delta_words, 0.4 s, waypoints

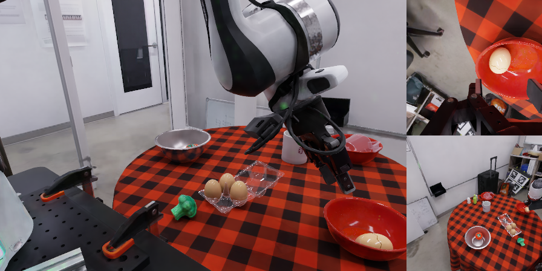R 241 262 420, 45 86 -25, 0 28 96, 58. Camera 416, -1 36 93, 100 3 0

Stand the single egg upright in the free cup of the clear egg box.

R right 55 down 45 near 11 tipaway 1 cw 5 tipright 5 open 1
